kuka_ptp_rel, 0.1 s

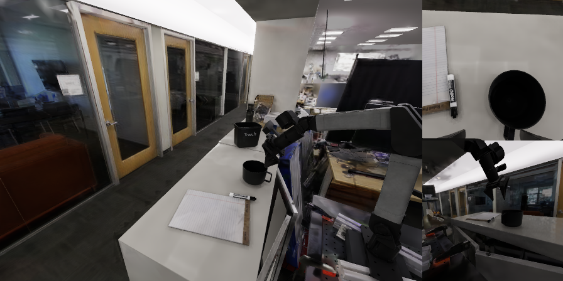R joints -23 97 78 -33 -16 -24, 403 -136 164, 66 3 -75, 11 -99 5, 74. Camera 282 586 558, 47 -79 -40, -85 -52 3

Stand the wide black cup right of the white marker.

END
